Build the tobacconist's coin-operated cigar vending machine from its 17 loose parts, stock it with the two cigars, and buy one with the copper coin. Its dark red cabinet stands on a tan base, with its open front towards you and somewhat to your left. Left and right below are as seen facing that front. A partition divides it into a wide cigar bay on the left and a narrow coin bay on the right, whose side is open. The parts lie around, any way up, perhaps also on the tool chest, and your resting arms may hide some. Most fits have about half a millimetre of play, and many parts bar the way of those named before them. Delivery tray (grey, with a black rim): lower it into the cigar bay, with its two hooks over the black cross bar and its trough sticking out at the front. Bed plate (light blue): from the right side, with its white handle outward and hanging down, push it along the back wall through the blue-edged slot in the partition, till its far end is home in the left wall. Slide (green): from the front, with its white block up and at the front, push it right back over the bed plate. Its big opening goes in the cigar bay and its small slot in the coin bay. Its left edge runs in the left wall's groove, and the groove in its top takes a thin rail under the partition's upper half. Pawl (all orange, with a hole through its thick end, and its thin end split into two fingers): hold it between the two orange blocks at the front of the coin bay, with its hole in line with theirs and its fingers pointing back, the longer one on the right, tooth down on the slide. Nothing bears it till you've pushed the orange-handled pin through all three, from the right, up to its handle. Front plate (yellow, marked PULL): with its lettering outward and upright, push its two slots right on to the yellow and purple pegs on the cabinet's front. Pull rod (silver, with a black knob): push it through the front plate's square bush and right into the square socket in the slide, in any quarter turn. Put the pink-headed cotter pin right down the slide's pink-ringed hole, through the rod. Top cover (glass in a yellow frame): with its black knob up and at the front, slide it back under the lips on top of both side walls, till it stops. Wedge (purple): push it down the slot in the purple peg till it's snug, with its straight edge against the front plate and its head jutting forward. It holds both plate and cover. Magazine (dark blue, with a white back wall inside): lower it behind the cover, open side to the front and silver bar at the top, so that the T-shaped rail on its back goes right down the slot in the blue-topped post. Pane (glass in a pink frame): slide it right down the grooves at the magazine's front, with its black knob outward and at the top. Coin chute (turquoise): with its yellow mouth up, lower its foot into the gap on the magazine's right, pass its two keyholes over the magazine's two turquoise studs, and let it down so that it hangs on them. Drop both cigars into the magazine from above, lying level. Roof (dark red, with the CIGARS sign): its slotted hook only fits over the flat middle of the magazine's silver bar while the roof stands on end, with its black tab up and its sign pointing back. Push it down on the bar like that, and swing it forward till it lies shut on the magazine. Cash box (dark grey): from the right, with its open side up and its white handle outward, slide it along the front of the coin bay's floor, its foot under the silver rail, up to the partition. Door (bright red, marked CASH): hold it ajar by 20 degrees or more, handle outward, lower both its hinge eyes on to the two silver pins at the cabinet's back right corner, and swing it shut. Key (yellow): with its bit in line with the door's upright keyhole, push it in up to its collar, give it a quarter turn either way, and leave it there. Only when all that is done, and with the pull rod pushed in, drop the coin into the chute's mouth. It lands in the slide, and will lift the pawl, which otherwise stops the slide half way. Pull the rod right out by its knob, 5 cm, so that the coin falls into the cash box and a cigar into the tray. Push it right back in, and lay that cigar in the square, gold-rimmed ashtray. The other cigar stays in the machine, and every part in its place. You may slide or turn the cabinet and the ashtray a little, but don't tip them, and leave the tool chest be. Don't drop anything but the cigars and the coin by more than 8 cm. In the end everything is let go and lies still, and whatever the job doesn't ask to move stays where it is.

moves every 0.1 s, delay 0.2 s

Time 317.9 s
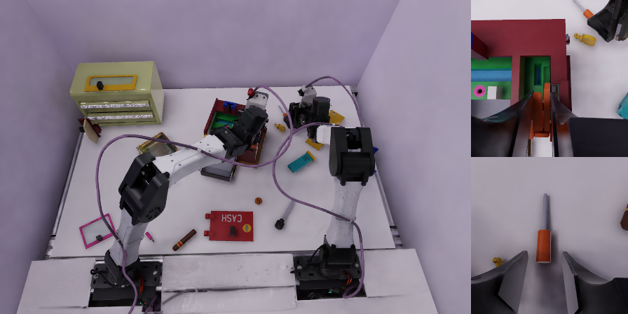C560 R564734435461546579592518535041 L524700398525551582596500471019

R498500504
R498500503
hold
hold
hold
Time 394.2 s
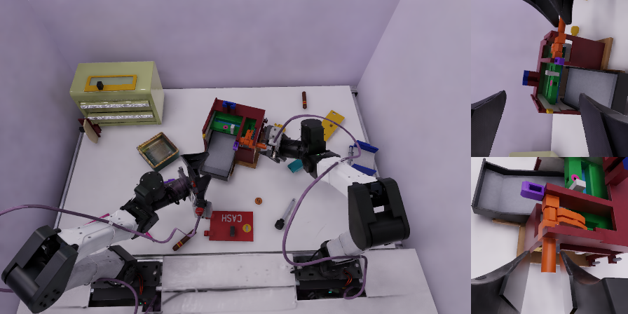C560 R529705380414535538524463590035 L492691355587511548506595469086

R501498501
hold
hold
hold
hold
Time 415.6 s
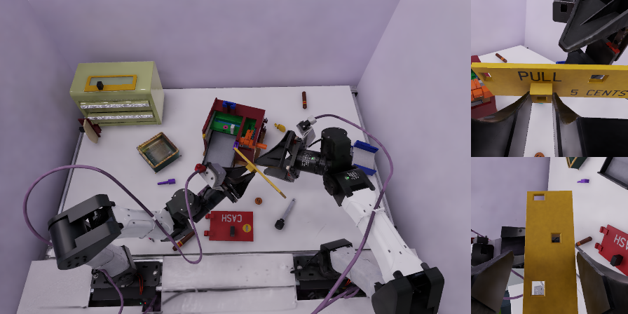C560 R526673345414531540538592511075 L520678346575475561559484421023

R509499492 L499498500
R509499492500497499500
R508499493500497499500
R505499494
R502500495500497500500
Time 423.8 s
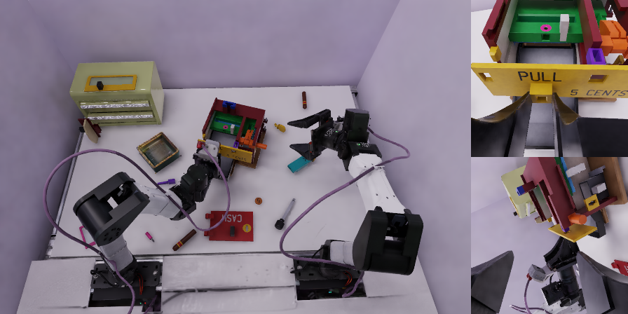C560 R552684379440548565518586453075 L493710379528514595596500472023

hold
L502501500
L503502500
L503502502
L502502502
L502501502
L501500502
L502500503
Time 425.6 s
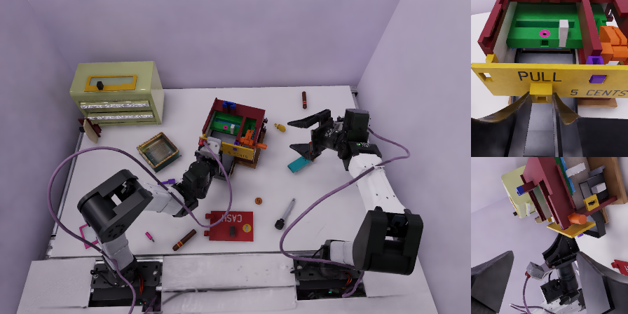C560 R552684379440548564518586453075 L494710382528513595596500472023

hold
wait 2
L501501501501500499490
L501501502
L501500503
L501500503
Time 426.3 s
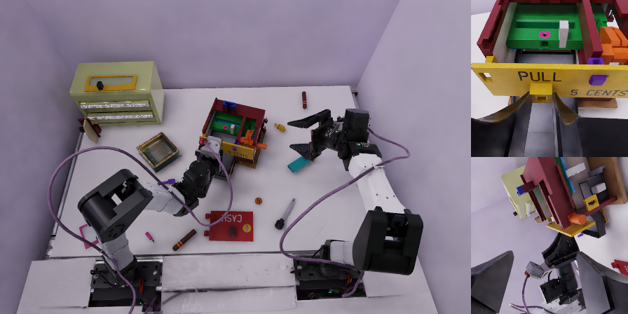C560 R552684379440548564518586453075 L495710383528513595596500472023

hold
hold
hold
hold
hold
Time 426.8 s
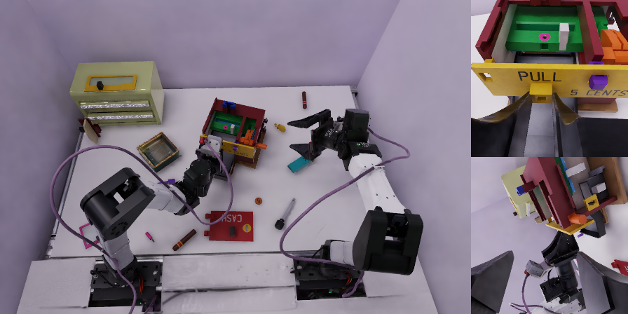C560 R552684379440548564518586453075 L495710384528513595596499472023

L500503500
L501505500499500501490
L501505501
L500504501
L501504501
L501504501
L501504502
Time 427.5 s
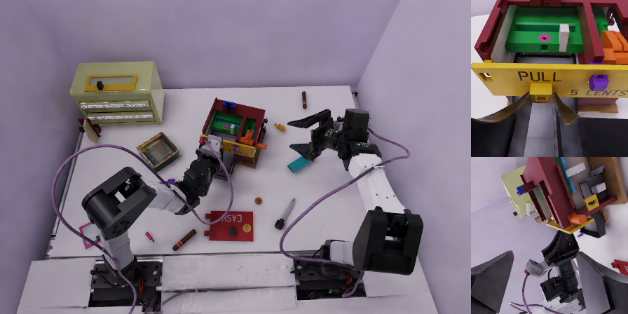C560 R552684379440548564518586453075 L495710384528512595596499472023

L501503503499500501490
L501503503
L501503503
L501502503
L501502503500501501490
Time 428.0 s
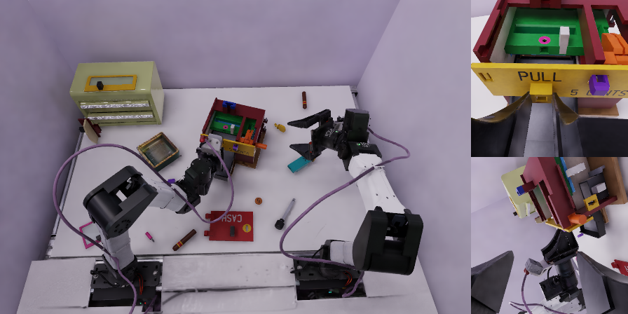C560 R552684379440548564518586453075 L495710385528512595596499472023

L501502503
L501501503
L501501503
L501501503
L501501503
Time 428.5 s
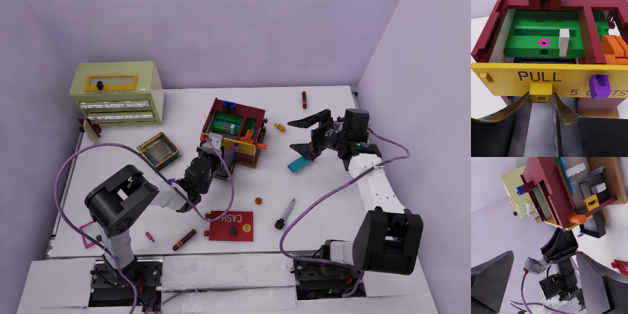C560 R552684379440548564518586453075 L496710387528512595596499472023

L501501502
L501501502
L501500502
L501501502
L501501502
L501501502
L501501502
L501501502
L501501502
L501501502
L501500502
L501501502
L501500504
L500499506
L500499505
L501499505
L501499505
L501499505
L500499505
L500499505
L500499505
L501499505
L500499505
L500499505
L500499505
L501499505
L500499505
L501499505
L500499505
L501500503
L501500500500500500490
L501500500500500500520
L501500500500500500520
L501500500500500500519
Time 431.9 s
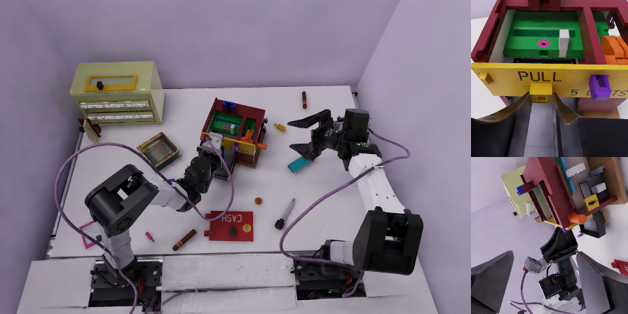C560 R552684379440548564518586453075 L496710387529512595596499471023

L499503498
L498507497
L497507497
L498507497
L498507497
L498507497
L498507497
L498506497
L499504498
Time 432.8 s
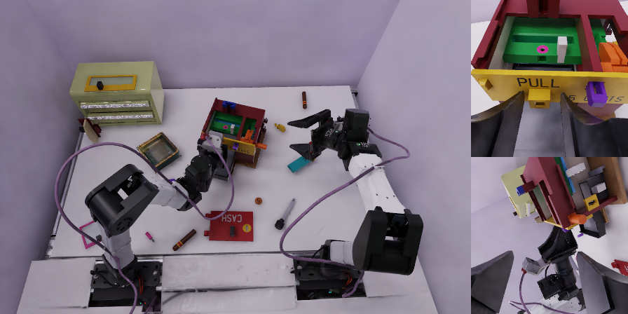C560 R552684379440548564518586453075 L496709387529510595596498471042

L499502499
hold
hold
hold
hold
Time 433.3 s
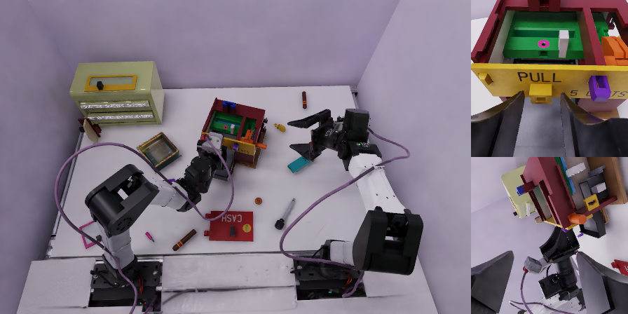C560 R552684379440548564518586453075 L496710387529512595596499471042

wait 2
L496498491500499500500
L492498481499498500500
L491501468497498501500
L492497460497498501500
L498491470
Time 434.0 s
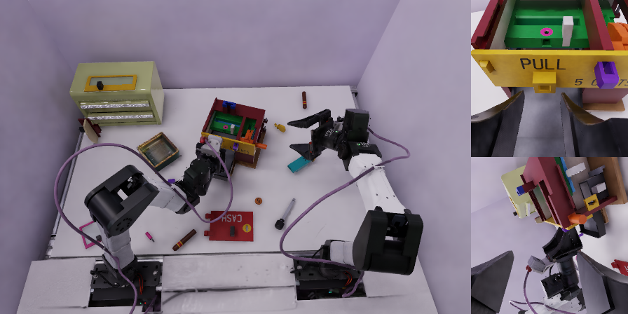C560 R552684379440548564518586453075 L494714384528516595596501472042

L505494471498499499508
L511498471496500499508
L510500474496500499507
L516499469496501499500
L517499470496501499500
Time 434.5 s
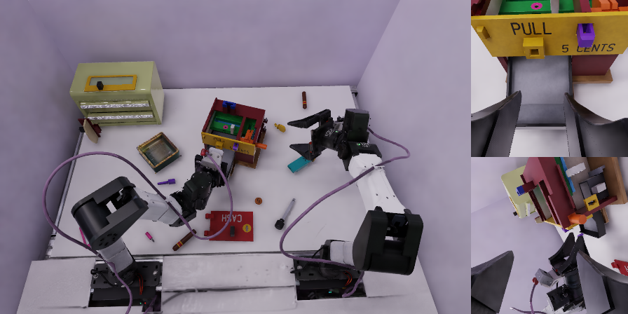C560 R552684379440548564518586453075 L496715370531521593595503468050

L513499475496500499500
L517500471495501500500
L517499471495500500500
L515497476496499499500
L521495473497500499500
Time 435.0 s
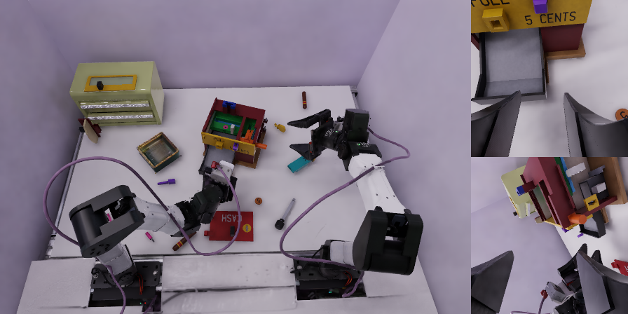C560 R552684379440548564518586453075 L502717360535527590593504463050

L522494473497500498500
L524493472497500498500
L527494468496502498500
L526497468496502499500
L527499467496501500500
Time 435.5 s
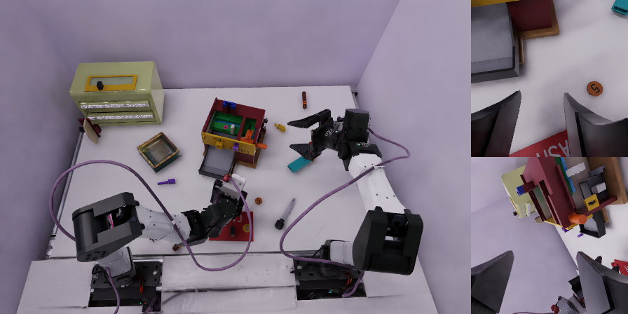C560 R552684379440548564518586453075 L510719348539533586590505457050

L528502466496502500500
L529504465496502501500
L527507466495502502500
L527507466495502502500
L528507467496501502500
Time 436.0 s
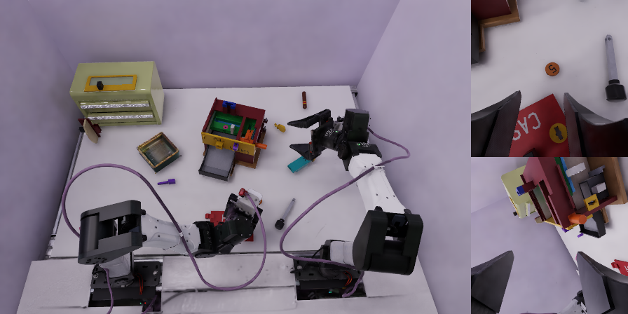C560 R552684379440548564518586453075 L521720333546538580586503449050

L524507471496501502500
L524505475497501500500
L522501480498500499500
L523498484499500497500
L522496486499500496500
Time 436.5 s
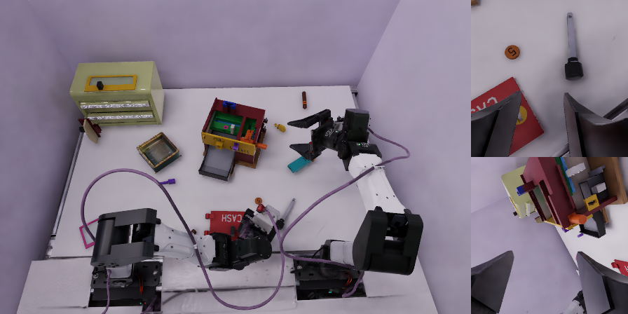C560 R552684379440548564518586453075 L533723320551544574582501443050

L518496488500500497500
L513496492
L511499497
L509502501
L508504503500497500500
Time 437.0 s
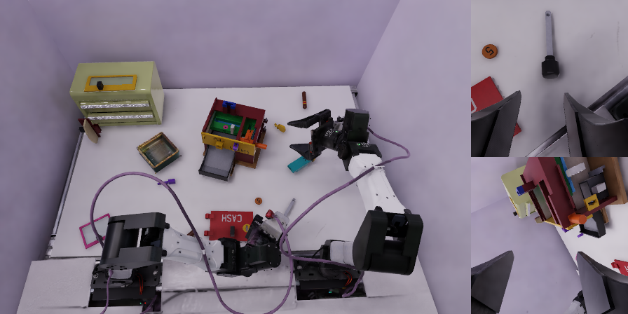C560 R552684379440548564518586453075 L538723316554544572581499441050

L508504504
L510502504
L508502505
L507501505
L507497505500498498500
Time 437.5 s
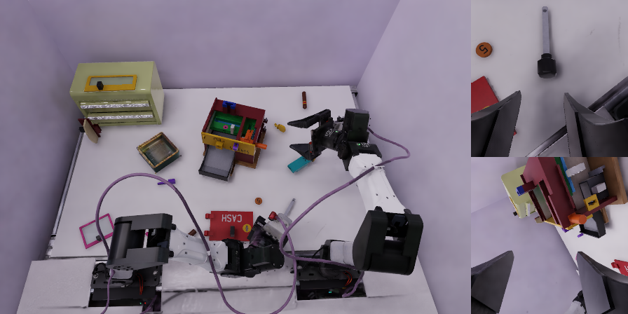C560 R552684379440548564518586453075 L539726316552546572581501441050

L508494505501498497500
L508493505501498496500
L507494505500498497500
L507495505500498497500
L506495504500498497500
